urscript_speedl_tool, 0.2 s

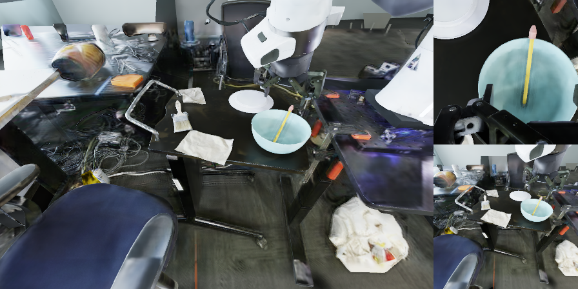R 173 231 414, 23 89 39, 86 0 -52, 88. Camera 386, -1 69 72, 100 1 0

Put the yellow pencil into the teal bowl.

speedl(in_tool([0.004, -0.001, 0.001, 0.00, 0.00, 0.00]), a=5)
rq_move(0)
